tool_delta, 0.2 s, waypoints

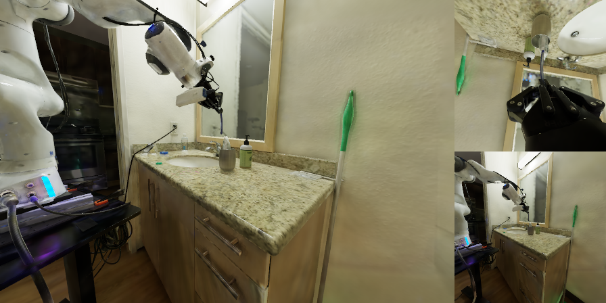R -38 -88 678, 51 54 67, -82 10 56, 9. Camera 202, 0 14 99, 100 -3 0

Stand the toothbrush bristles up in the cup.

R497491512493501497491
